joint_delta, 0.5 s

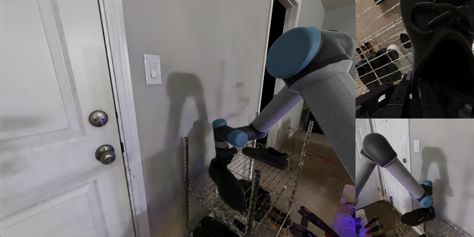R joints -196 -54 108 -143 -99 -173, 578 -68 -42, -6 -14 -99, 39 91 -16, 8. Camera 154 553 466, 79 -55 -26, -58 -81 -4

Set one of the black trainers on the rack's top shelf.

R534513493480499400493
